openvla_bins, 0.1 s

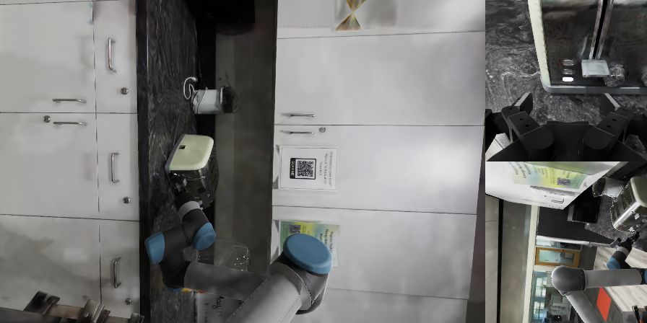R -276 84 786, -55 -54 64, 4 75 66, 85. Camera 394, 100 2 -9

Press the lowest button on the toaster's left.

128 128 128 128 128 128 255
